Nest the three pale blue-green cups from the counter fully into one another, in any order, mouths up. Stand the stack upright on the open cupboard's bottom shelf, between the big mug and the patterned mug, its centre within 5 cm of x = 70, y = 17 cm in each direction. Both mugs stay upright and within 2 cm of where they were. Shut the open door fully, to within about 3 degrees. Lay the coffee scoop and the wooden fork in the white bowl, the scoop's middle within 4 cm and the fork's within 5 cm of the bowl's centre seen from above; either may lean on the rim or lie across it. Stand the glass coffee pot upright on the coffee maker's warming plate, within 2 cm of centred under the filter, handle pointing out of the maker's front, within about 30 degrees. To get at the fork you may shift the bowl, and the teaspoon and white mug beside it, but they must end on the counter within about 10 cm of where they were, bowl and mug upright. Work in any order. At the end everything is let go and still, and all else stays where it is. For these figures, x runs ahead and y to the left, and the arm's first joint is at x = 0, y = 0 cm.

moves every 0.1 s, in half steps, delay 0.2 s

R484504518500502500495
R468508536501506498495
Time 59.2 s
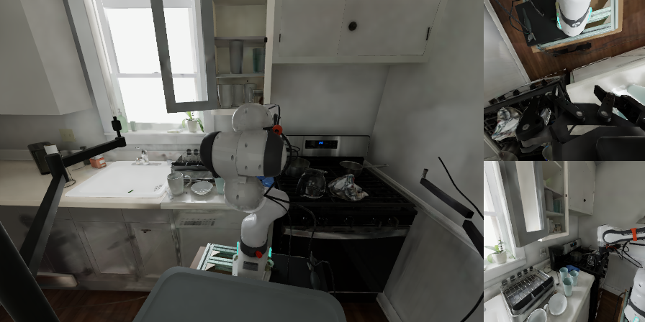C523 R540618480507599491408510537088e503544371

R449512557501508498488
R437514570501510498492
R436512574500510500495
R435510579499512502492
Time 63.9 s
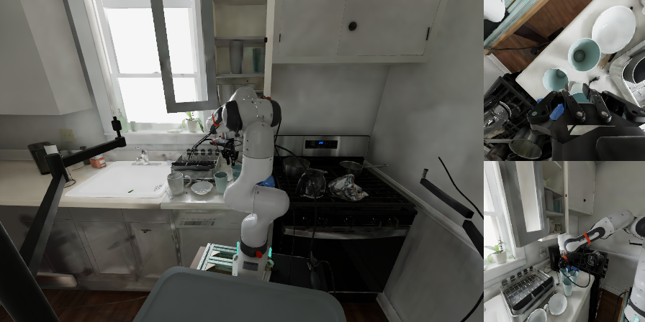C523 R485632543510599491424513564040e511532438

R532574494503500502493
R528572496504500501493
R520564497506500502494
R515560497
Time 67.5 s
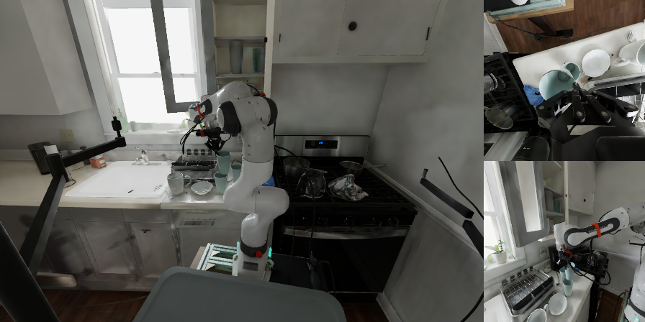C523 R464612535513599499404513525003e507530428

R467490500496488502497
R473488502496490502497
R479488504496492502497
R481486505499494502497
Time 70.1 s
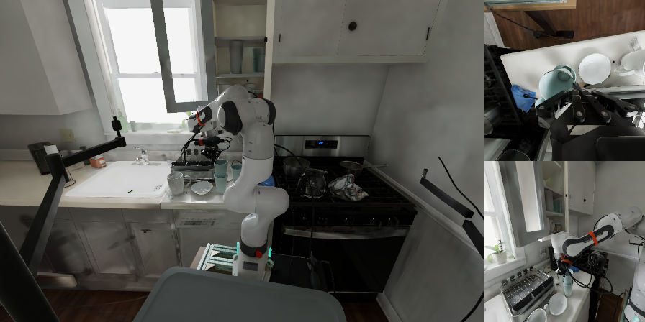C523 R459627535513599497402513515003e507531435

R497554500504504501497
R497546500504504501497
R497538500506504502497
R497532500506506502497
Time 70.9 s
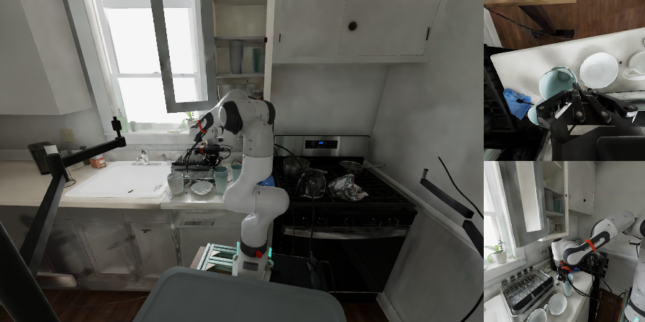C523 R459639535513599496402513515003e507532439

R499522502504504501497
R499516502506506502497
R497512500506506502497
R498510499506506502497
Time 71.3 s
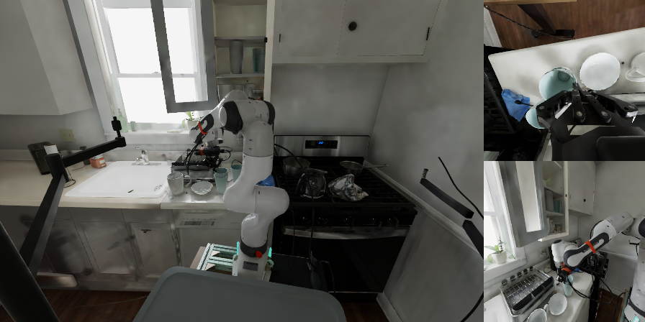C523 R459641535513599496402513515003e507532440

R500508500506506502497
R500508500504504501497
R501506498
R502502497
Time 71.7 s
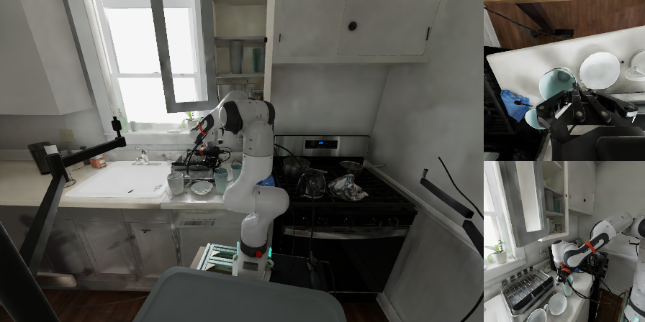C523 R459642536512599497402512516003e507533441

hold
R503498500
R503496500
R503496500
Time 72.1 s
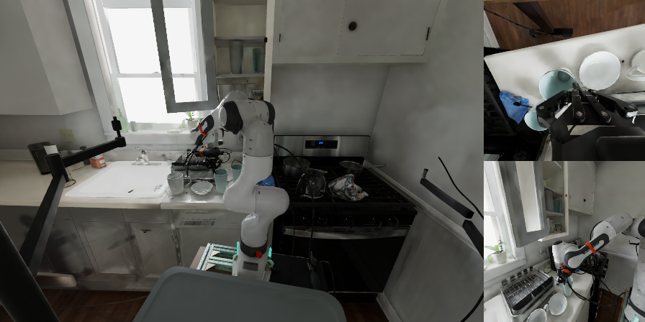C523 R459643536512599497402512517003e507532441

R502496497
R502498497
hold
hold
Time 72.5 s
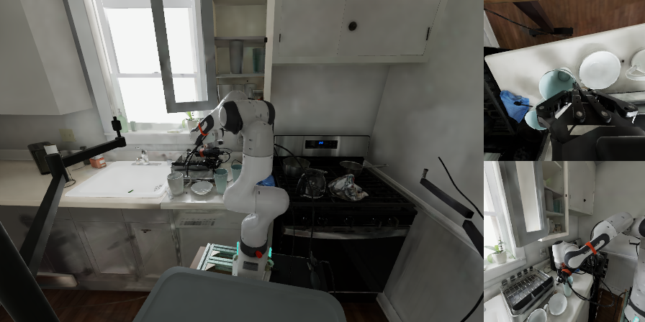C523 R459643536512599498402512517003e507532440

hold
hold
R502500501500500500532
R502500501500500500532
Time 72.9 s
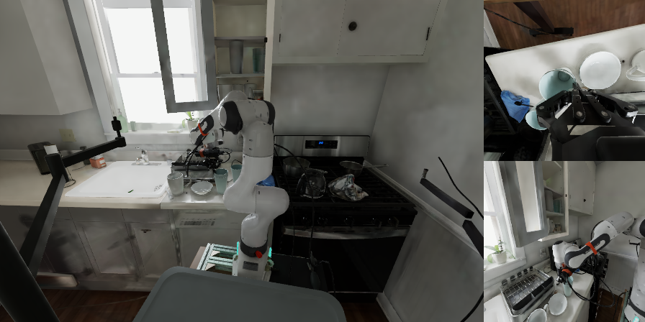C523 R459643535512599498402512517003e507532440

R500500503500500500529
R499500502500500500520
R499500502500500500511
hold
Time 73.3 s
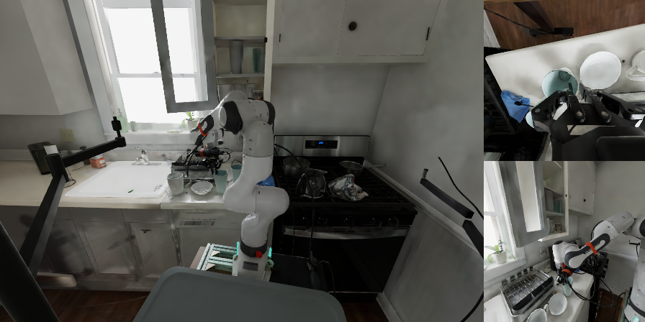C523 R459643535512599498402512517033e507532440

R499478502
R499454502
R511428516
R522410527
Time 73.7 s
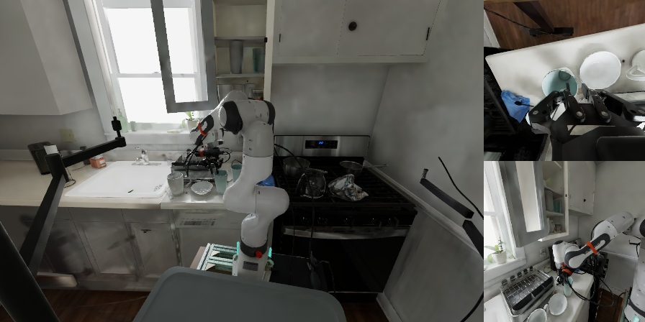C523 R459642536512599499402512518035e507532439

R538434546
R547468561495498504500
R549500565492498504500
R552520570490498503500
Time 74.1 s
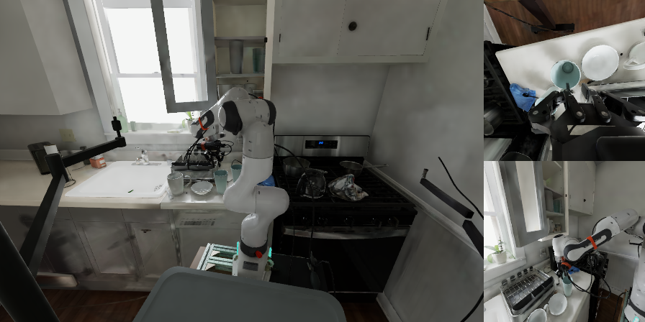C523 R463631540513599502403513519035e508531437

R550530576492498501500
R546530578492496501500
R540528576493496502505
R534524571493496502505
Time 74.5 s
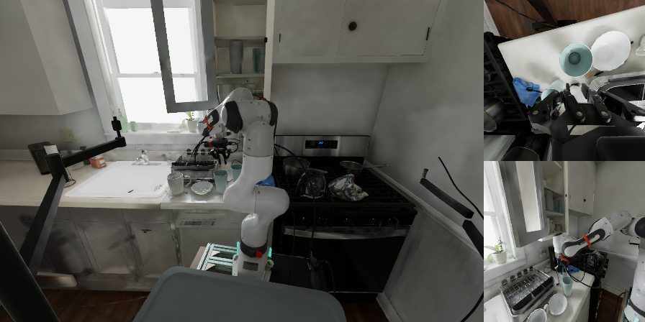C523 R472632549514599501403513520035e510533442

R528520562495496504500
R523518553495496504500
R517514543495496504500
R510512533495496504500
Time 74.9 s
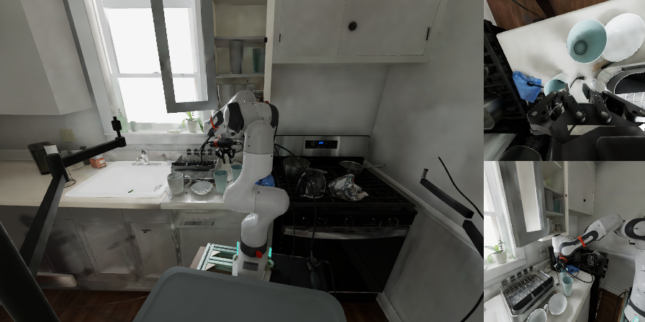C523 R478635558514599501403513520040e511535449

R508510529495496504500
R508510526493496502500
R509512524494496501500
R512512524494496501500
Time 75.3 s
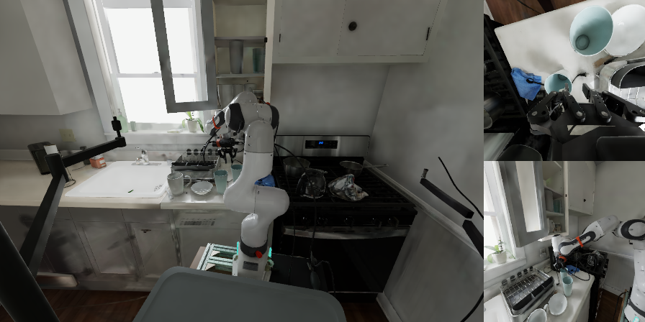C523 R480635562513599501403512519040e512537452

R512514524493498502500
R512512524493498502500
R510512520493496502500
R506510515493496502500
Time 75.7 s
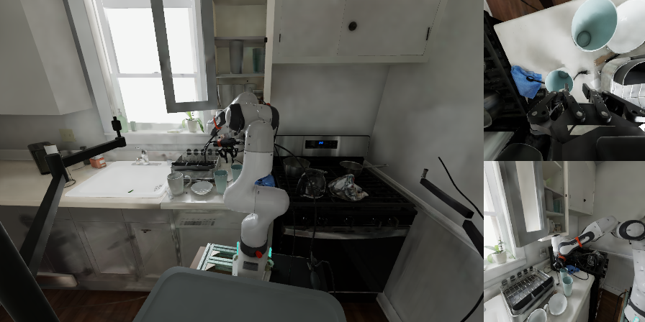C523 R482636564513599501403512520040e513538454

R503510510494496501500
R502508507494496501500
R502508507494498501500
R501508506494498501500
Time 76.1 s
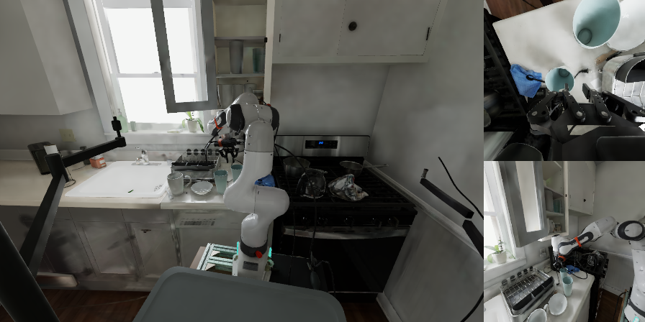C523 R483636565513599501403512519040e513538455

R501508506494498501500
R500506507
R499502504
hold
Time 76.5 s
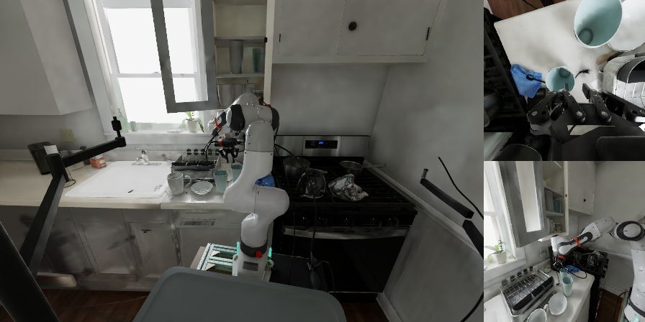C523 R483637566513599499403513518040e513539457

hold
R497498498
R498498496
hold
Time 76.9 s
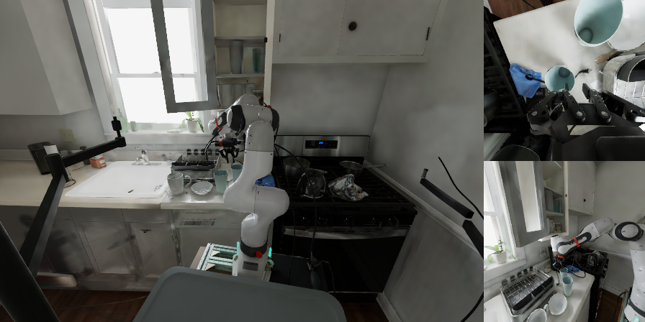C523 R483637567512599498402512518040e514540458

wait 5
R502516497
R502534494
R504550495500500500493
R504560498502500501493
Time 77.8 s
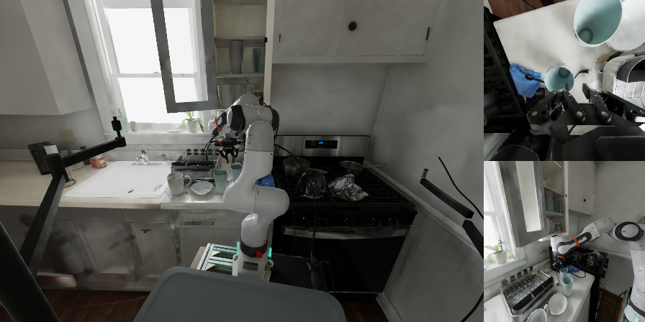C523 R483638566512599498402513517040e514540458

R505564504503502502494
R505562506
R502544507
R501528508
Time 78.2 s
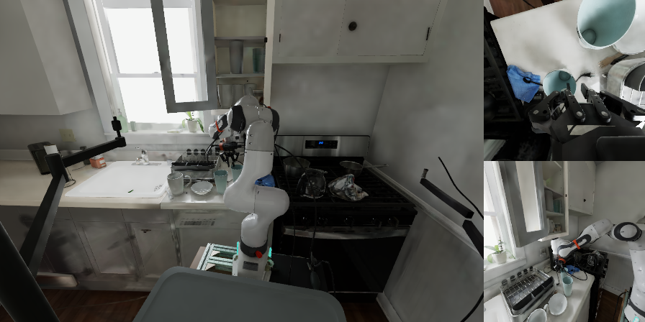C523 R484646565513599496402513516032e514541460

R498514509504502501468
R498508509504502501468
R498506509504502501472
R498506509504502501482
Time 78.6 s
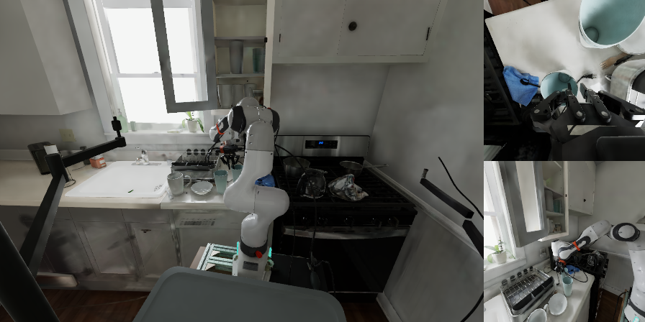C523 R484648565513599496402513516023e514541461

R500506507504502501491
R499506504
R499484502
R497460500
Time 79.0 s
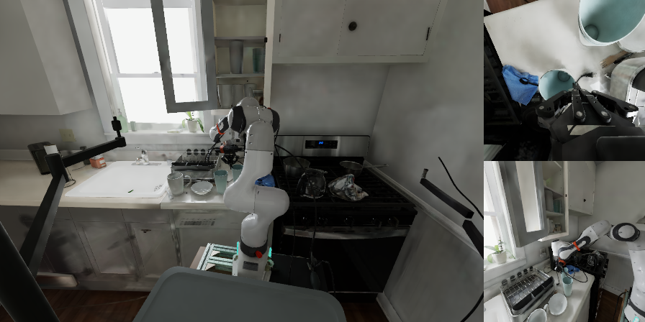C523 R484648566512599497402512517003e514541461

R498418499
R498380499
R499348492
R495334486
